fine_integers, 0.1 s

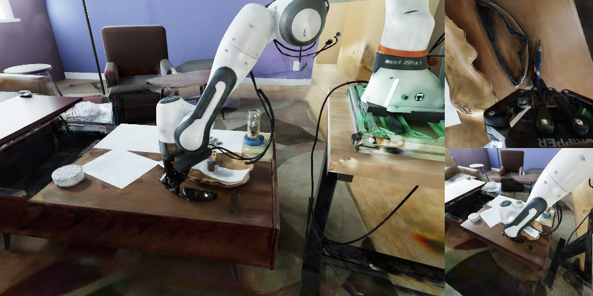R 617 233 21, 1 3 -100, 34 94 3, 8. Camera 198 890 621, 30 -82 -48, -94 -34 0
61657,23340,2058,5450,30851,463,756

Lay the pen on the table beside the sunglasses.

61876,23176,1477,5739,30882,38,0
